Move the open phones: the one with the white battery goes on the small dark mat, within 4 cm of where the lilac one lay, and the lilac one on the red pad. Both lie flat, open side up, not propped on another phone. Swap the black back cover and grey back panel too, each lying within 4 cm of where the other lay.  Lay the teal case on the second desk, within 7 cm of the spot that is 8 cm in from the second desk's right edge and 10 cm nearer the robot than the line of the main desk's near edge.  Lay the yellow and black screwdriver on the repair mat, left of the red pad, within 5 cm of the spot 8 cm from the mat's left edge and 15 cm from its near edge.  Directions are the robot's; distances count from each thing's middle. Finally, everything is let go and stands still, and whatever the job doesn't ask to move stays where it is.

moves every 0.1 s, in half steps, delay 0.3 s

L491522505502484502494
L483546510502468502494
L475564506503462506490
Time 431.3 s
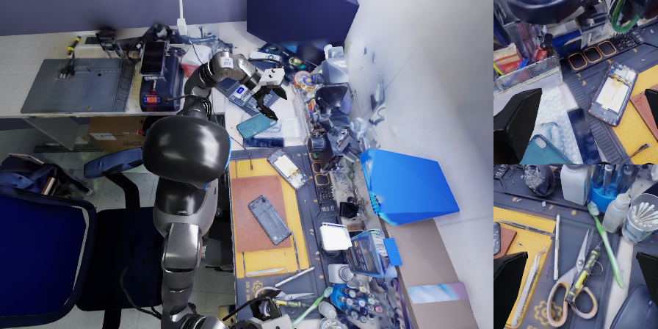C566 R524658225573561531537504407082e460651219 L527641359573559466461495408082e461635373

L472570503505464511493e451530487
L472568501505464511490e431508485
L478558504504460502493
L486546501502460496490
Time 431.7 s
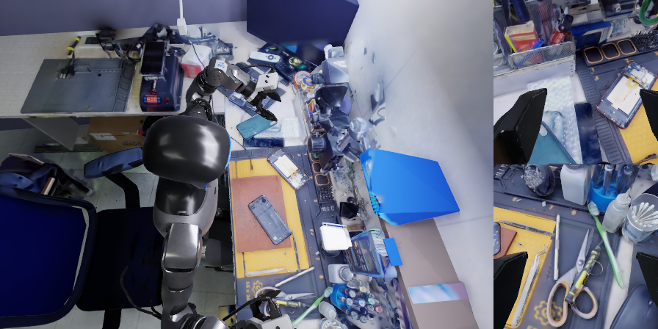C566 R524658225573561531537504407082e460651219 L524650363577562484483496401071e457641372

L482552502502460500493
L479556504502460500478
L481556504500460500481
L479556506502462504490
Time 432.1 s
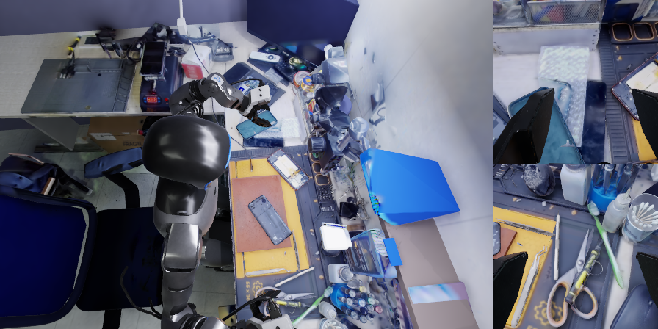C566 R524658225573561531537504407082e460651219 L519662365576565507510499401058e447643368

L481550506502468504500e488518485
L484542502502474504500e489514487
L490524501502484502500
L492518497500488500500
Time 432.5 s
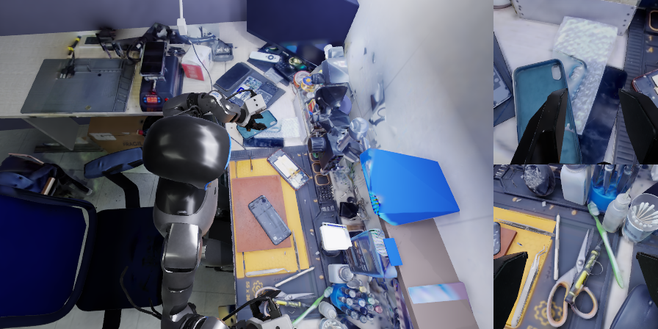C566 R524658225573561531537504407082e460651219 L515671367571566525534498406040e443647365

L492518499500488500500
L492518499502488500500
L494516497502492502500
L494516497502492502500
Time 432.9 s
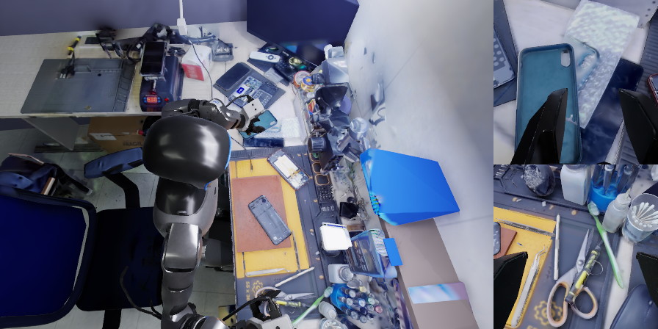C566 R524658225573561531537504407082e460651219 L514676368567567532544499410040e442649363

L494514497500492500500
L492516499500490500500
L494510497502494500500e498500498
L498504496e500496502
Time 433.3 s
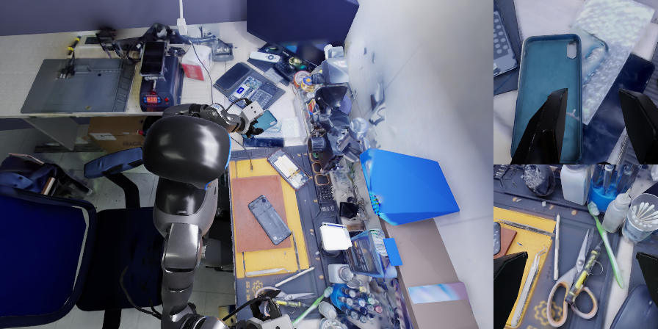C566 R524658225573561531537504407082e460651219 L513679368564567537550499413040e442652361

L501500494
L501498494
L501498494
L501496494
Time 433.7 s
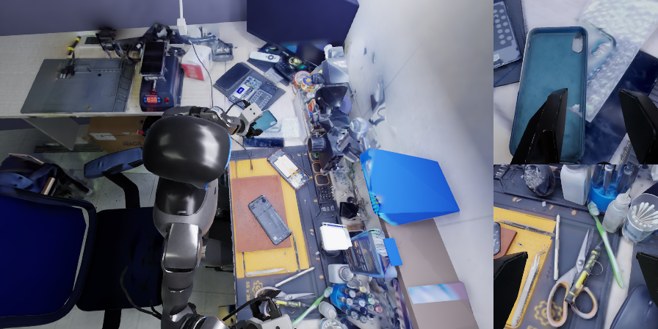C566 R524658225573561531537504407082e460651219 L512680368562568539553500415040e441652361

L500498496
hold
hold
hold
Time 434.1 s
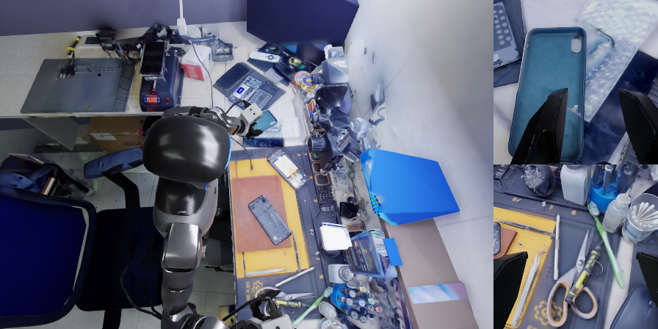C566 R524658225573561531537504407082e460651219 L512680368563567539553500415040e441652361

hold
L509516509500502500482
L518528520500504500482
L517534526500504502490
L510536519
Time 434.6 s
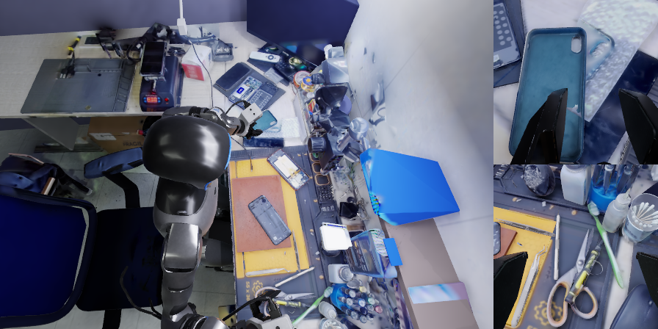C566 R524658225573561531537504407082e460651219 L512680368563567539552500415032e442653360

L505532511
L503528506
L504522504
L502514504
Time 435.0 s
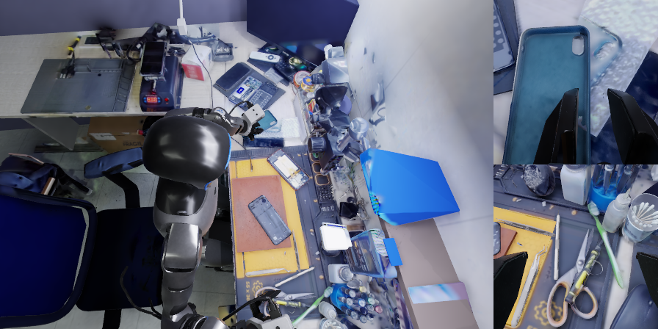C566 R524658225573561531537504407082e460651219 L514687371563568537550501414023e443654360

L502512502
L502514502
L502516502
L502512502
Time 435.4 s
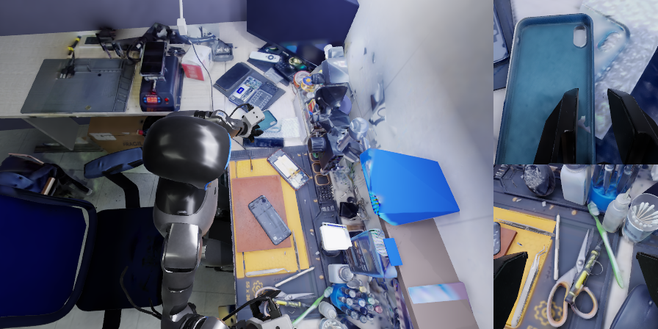C566 R524658225573561531537504407082e460651219 L514690371563568537550501414023e443656359

L502510500
L502506500
L502504500
hold
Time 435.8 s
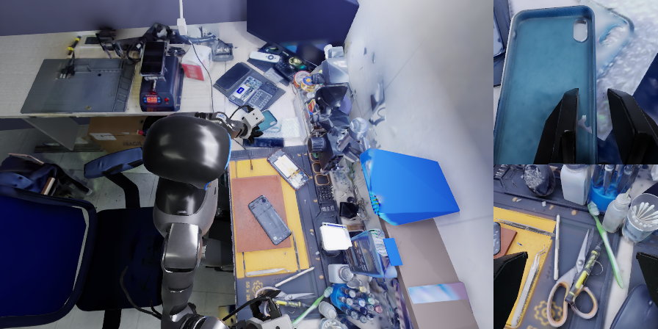C566 R524658225573561531537504407082e460651219 L514692371563568538550501414023e442656358

hold
L502500502498500500477
L502500502498500500477
L502500500498500500490
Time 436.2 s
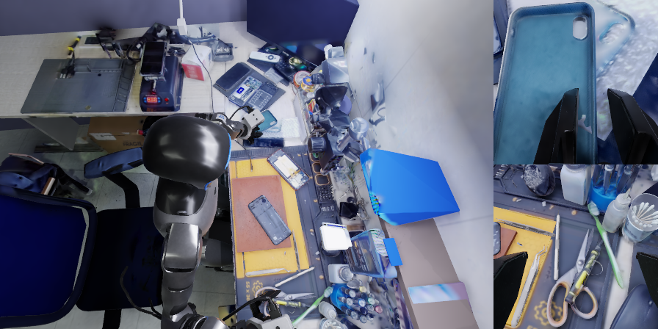C566 R524658225573561531537504407082e460651219 L514692371563568538550501414023e442657358

hold
hold
hold
hold
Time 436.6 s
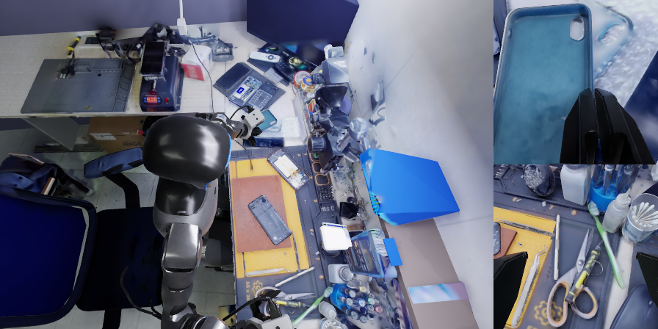C566 R524658225573561531537504407082e460651219 L515692372563568537550500414003e443657358

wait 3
L500486500
L500472500
L500442502502498498498
L499420506503496494498
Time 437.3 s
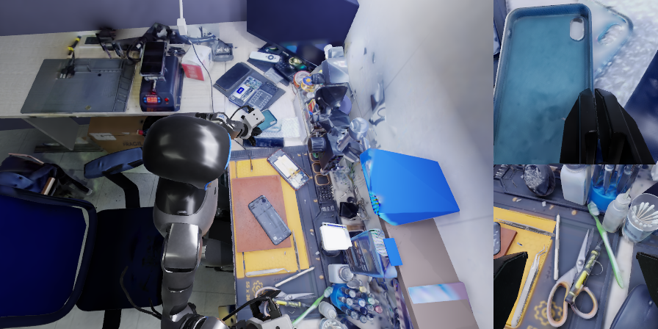C566 R524658225573561531537504407082e460651219 L515692372563569536550500413003e443656359

L498418504501496494498
R498506520498484504500 L484438520503482492498
R496512538497468506500 L472456535505468490498
R494518554495456508500 L463472548509458487498
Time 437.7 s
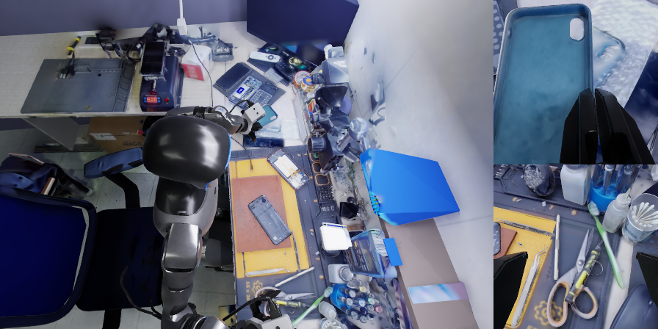C566 R524658225573561532537504407082e459651219 L514680373563568539552501415003e442653361

R496518556495454508500 L463482550511456487498
R496518558493454507500 L458488556513456489498
R494518556493454507500 L454490556515456491498
R494516558493454507500e515476488 L444492557513456493498
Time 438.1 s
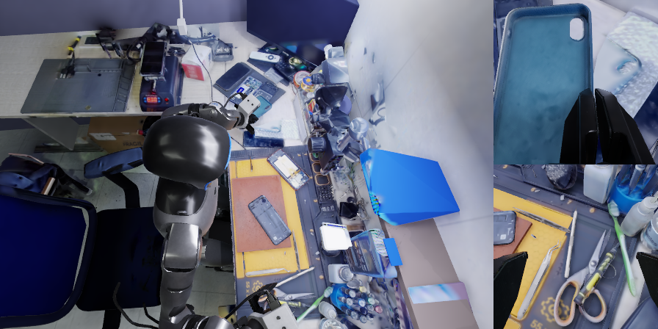C566 R524661233563564544555504417082e460649218 L508677379556564552568500427003e440653359

R496516556493454505500e522476486 L436490560513454495498
R498508538496468504500 L456490542510470497498
R499508532498474502500 L452490541508472499498
R497508534496472502500 L441492544506472501498
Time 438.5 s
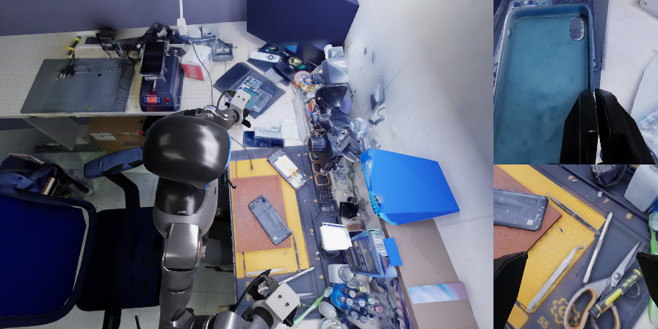C566 R522664242545569556576504435082e462646216 L499677387543559568585501447003e437655354

R496508536496470502500 L433494547506468501498
R497510534494470501500 L431492543504470498498
R499510532494472501500 L427492543504472498498
R499510532492470501500 L419492544504472500498
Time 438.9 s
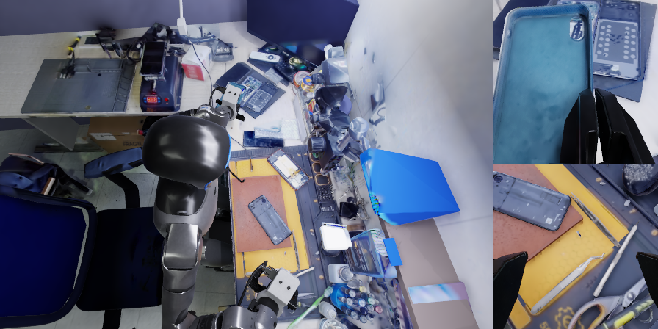C566 R522666248534571561585504448082e465644215 L490677394530558576592503462003e433654351

R500506520494480501500 L447494531504480500498
R498508520494480501500 L445492525504480500498
R498508524494478501500 L433492525506478501498
R499508530492472499500 L415492529506472501498
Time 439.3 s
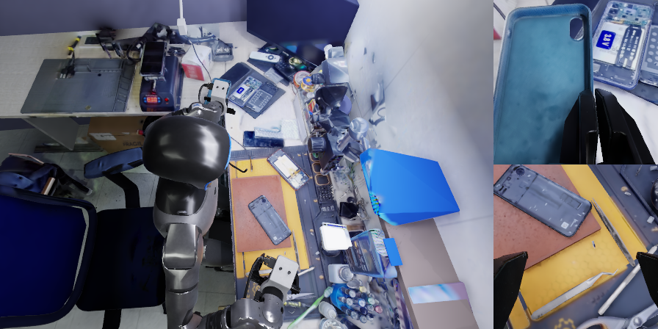C566 R521667254523573564593503463082e469643215 L478677400517558580597504476003e429652347

R500506520494480499500 L441490524508482501498
R500508522494480499500 L441492524508482501498
R499510526492476499500 L429496525506480503498
R499510530492472499500e534484503 L413500527506476505498
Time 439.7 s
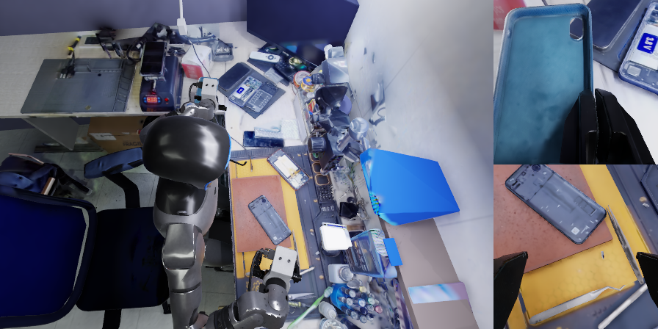C566 R521669259514575565597503476082e474642215 L467677403508557581599504488003e426651343

R496514536492466501500e540486506 L438520538494480503498
R496516542492462501500 L463540548483486504498
R497510534494472499500 L480534538484490502498
R495516530492470499500 L481538526486492503498
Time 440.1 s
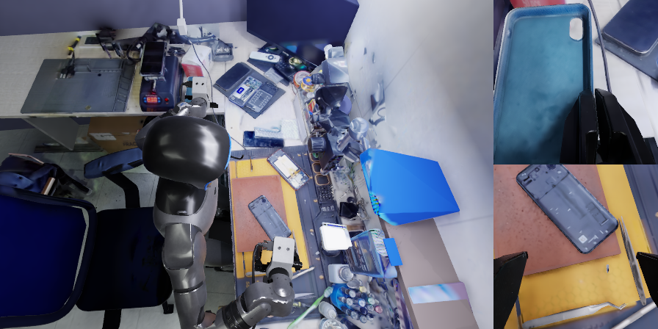C566 R520671265501578562600502495082e480641217 L457681408498560580600505498003e425650342

R496514538490464497500 L488544521488494501498
R499514548490456495500 L492542517492498501498
R497518546488456497500 L487534511
R498520542488460497500e551486529 L485518507502498504498
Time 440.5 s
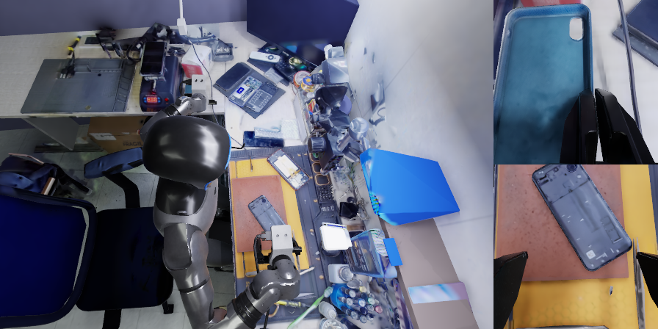C566 R519673271491580559599502512082e486641219 L457687412497567574600504501003e427650346

R500516536490466495500e545482527 L489508507504496504498
R499512530492472497500 L489502505504496504498
R498506522498482500500 L489498505504498502498
R502502516498484496500 L487494507506498503516
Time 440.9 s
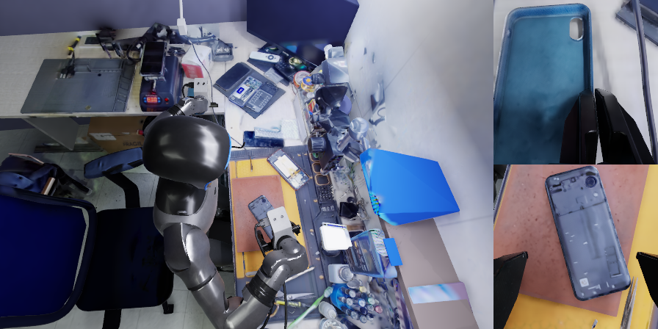C566 R519676279479584550593502537082e495641224 L457693413497569572600504500003e429652347

R505500515497486494500 L489492507506498503516
R506498519497484494500e523480512 L489492505504498502511
R506498517497486494500e521476512 L490496503
R502500518498486496500 L490496503
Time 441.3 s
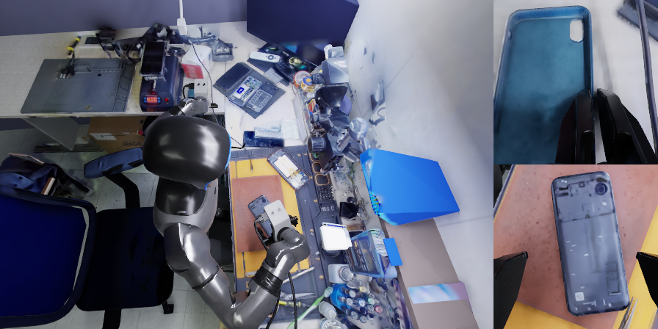C566 R517678282473585546589503546082e499640227 L456693413496569573600504501016e429653347

R500500518500486498500 L492496503
R504496517500488496500 L494496503
R507494509500494496500 L496498502
R508492505e508486503 L498498502
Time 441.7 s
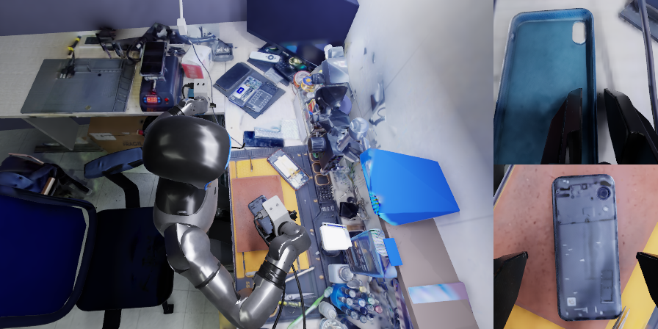C566 R517679285471586542585503553082e501638229 L456693413496568573600505501017e429653347

R508492505e506486501
R505490507
R506492505
R506492505
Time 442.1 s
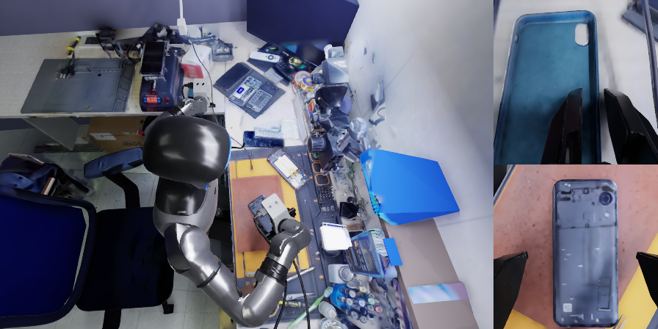C566 R517680285470586540583503556082e503638231 L455693413495568573600505501017e429652347

R506492505
R504494502
hold
hold
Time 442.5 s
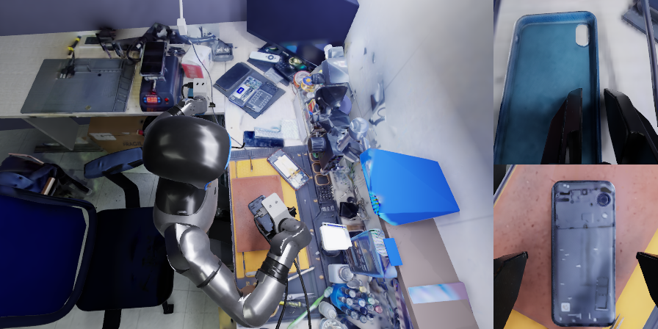C566 R518679286470586541583502556082e503637231 L455693413495568573600505501017e429652347

hold
R509524491 L500484500
R516548482 L500470500
R514558481 L506444499508502499505
R507552489 L512428499516504498505
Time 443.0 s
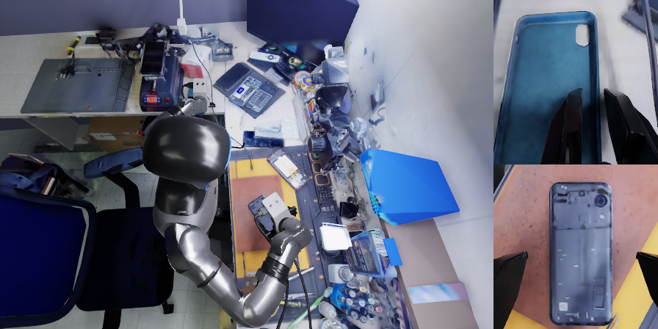C566 R519680285471586542583501555082e503638231 L454692414495568574600506502017e428651347

R503542494 L514420499520506498500
R500536496 L540440502513516493540
R498532498 L566460505505526490540
R496524500 L562480502499524492526
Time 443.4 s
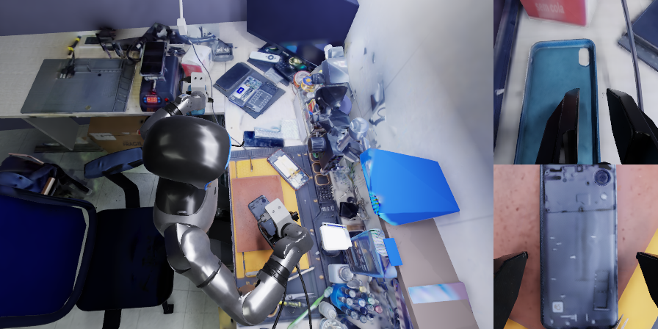C566 R520687284471586542583501555082e502641231 L455681414495562579600507501021e427648347

R496518500 L566492503493528491526
R496514498e504496500 L574500504489532491520
R494512499e504494500 L558502504489524493510e521506526
R494508499 L558506502487524493500e525508527
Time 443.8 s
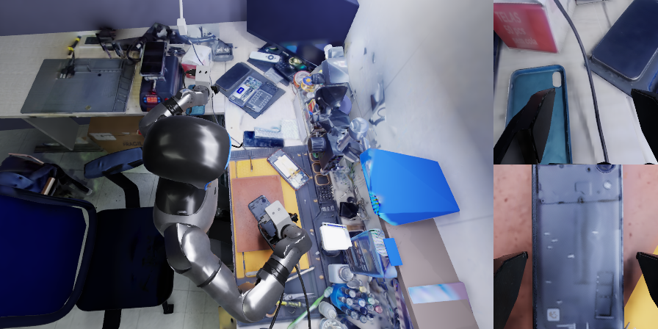C566 R521691284471586542583501555082e502642232 L465675415510560580599502486069e428646351

R494506499 L568506503485530492500
R496506498 L554504504488524497500
R496504500 L554508502488522495500
R496504500 L556510502486524495500
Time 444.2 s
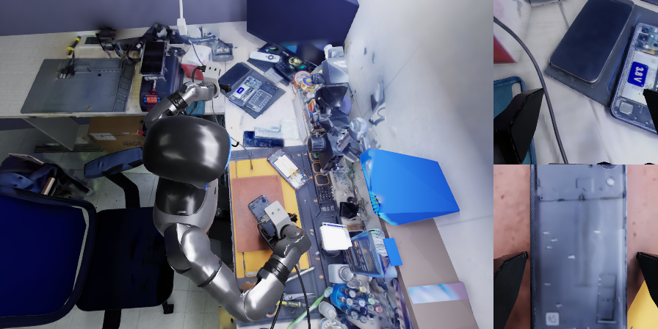C566 R521692283471586541583501556082e502642232 L479675416528564571594497466079e432645357

R496504500 L560512502486526495500
R496504500 L534512499490516497500e527512515
R496504500500498500460 L528510499492512497500e523518510
R496504500500498500460 L526506501494512499500
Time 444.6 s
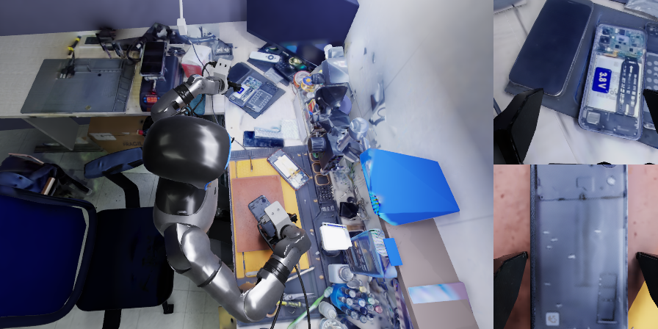C566 R521692283471586541583501556082e502641232 L488676417539568563588492454079e437644362

R496502498498498502460 L526504503494512501500
R496502498498498502460 L524504500494510499500
R498502498500500502460 L522508498494508497500
L520506498494508497500
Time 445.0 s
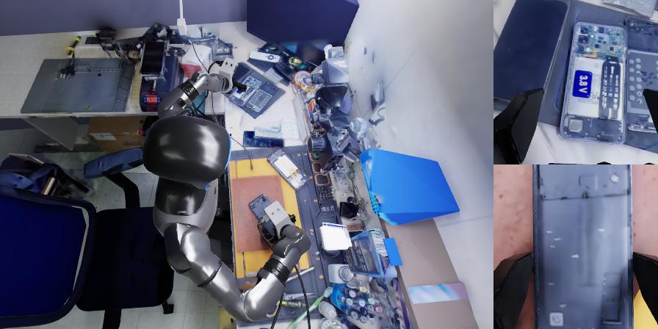C566 R521692284472586542583500556071e502641232 L492677418543569558585490449079e440645364

L522504498494508497500
L522504498496508498500
L520504498496508498500
L514502497498506498500
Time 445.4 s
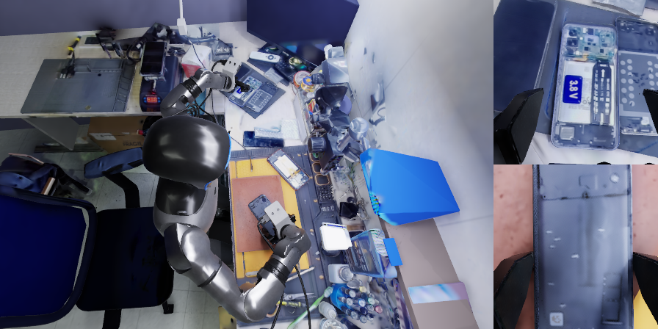C566 R521692284471586542583500556071e502641232 L496678418546571554582488445079e442644366

L510500499e510510501
L506502497e508510501
L504500498
hold
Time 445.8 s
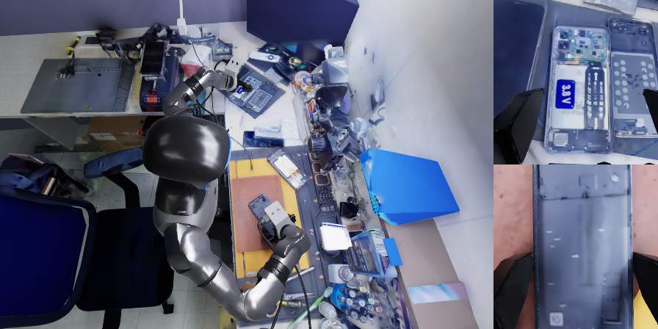C566 R521692284471586542583500556071e502641232 L497678418548571552581488442079e444643367

L506498499
L504498498
L504498498
hold
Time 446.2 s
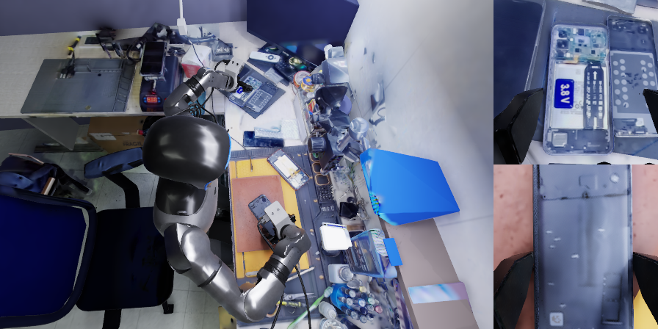C566 R521692284471586542583500556071e502641232 L497678418548571552581487442079e444644366

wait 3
R498486498 L508520519500500500488
R498470498 L516542540500502500488
R502448482500510500490 L510556541500500504507
R513430473502520496490 L499562532499500506513
